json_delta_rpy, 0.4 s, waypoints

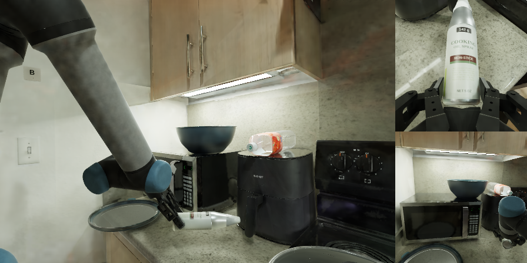R 465 59 106, 31 -48 -82, -84 -54 0, 50. Camera -27 -307 381, 86 51 0, 51 -86 -2

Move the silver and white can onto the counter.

{"arm": {"position": {"x": -8.4, "y": -5.1, "z": -24.9}, "rotation": {"roll": 0.0, "pitch": 0.1, "yaw": -9.7}, "grip": 0.11}}
